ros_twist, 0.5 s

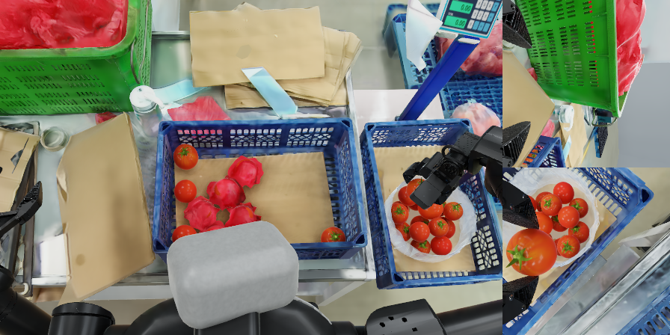R 397 -485 294, 3 3 -100, 70 71 4, 62. L 377 455 509, 90 -34 -26, -35 -94 1, 92. Camera 12 -26 1397, 38 -1 -92, -2 -100 1

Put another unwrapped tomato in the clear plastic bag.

right_twist: {linear: {x: -0.014, y: -0.072, z: -0.126}, angular: {x: -0.02, y: 0.02, z: -0.14}}
right_gripper: {position: 0.059}
left_twist: {linear: {x: 0.000, y: 0.000, z: 0.000}, angular: {x: 0.00, y: 0.00, z: 0.00}}
left_gripper: {position: 0.092}
